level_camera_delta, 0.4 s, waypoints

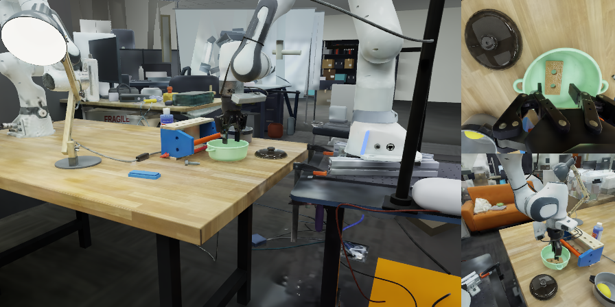R 3 264 1229, 0 100 1, -75 1 -67, 56. Camera 328, 0 25 97, 100 0 0

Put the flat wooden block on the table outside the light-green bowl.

R497549499499500500501
